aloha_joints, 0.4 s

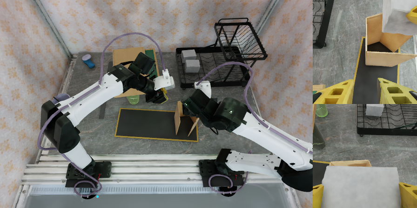R joints 53 59 64 -65 36 41, 214 -176 249, 70 -2 -71, 3 -100 6, 79. L joints -40 98 89 -46 28 33, 266 -48 229, 5 -69 -72, -100 -8 1, 29. Camera -131 -2 854, 49 -1 -87, -2 -100 0
[-0.696, 1.713, 1.557, -0.801, 0.497, 0.584, 0.30, 0.931, 1.038, 1.114, -1.135, 0.636, 0.722, 0.83]

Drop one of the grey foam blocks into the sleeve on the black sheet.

[-0.696, 1.713, 1.557, -0.801, 0.497, 0.584, 0.31, 0.905, 1.049, 1.060, -1.001, 0.572, 0.666, 0.79]
